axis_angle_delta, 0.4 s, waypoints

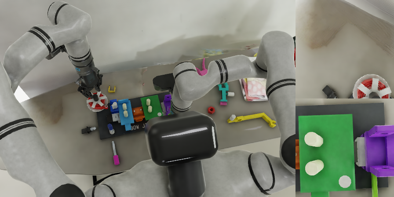R 243 -74 30, 0 0 -100, 2 -100 0, 12. L 386 179 143, 1 1 -100, 65 -76 0, 27. Camera -61 85 870, 47 -9 -88, -20 -98 0

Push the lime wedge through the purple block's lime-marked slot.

right position: 1.0 0.1 0.1; rotation: 0.77 -0.29 -0.57 0.2; gripper: 0.0
left gripper: 2.8
